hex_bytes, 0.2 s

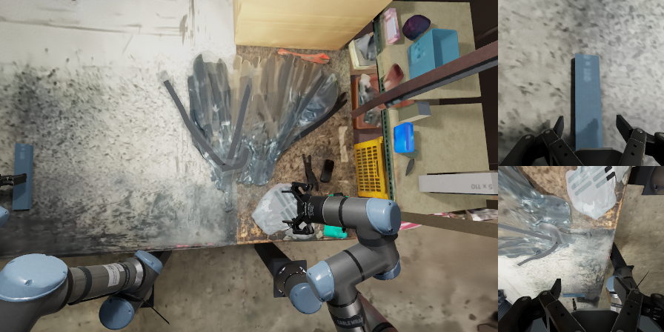R 223 774 -69, -50 87 0, 0 0 -100, 87. L -774 1133 32, -1 97 26, 100 1 2, 87. Camera 1197, 15 99 7, 99 -15 0

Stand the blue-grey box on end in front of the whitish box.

80080080080080080000F7C7806829800800800000
